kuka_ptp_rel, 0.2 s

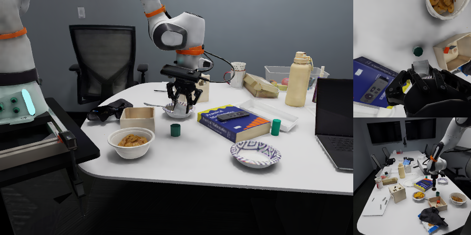R joints -23 34 4 -124 6 152 -57, 505 -157 94, -7 11 -99, -51 85 13, 47. Camera -61 -921 449, 54 75 -38, 82 -58 0

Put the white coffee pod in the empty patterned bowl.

PTP_REL {A1 -2.03, A2 1.76, A3 -0.73, A4 3.66, A5 0.51, A6 -2.19, A7 0.38}
